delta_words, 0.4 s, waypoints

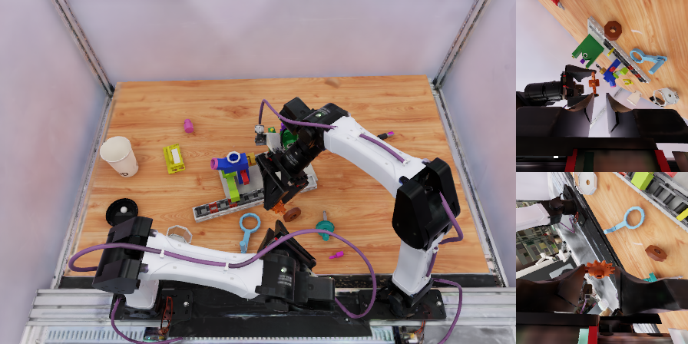R 8 769 380, -64 71 -31, 51 69 51, 59. L 12 759 302, 14 61 78, -66 64 -38, 24. Camera 955, -3 86 51, 100 4 0

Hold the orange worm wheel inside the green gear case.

R up 1 away 1 tipaway 0 close 41 L right 10 away 17 tipaway 7 tipright 2 close 1
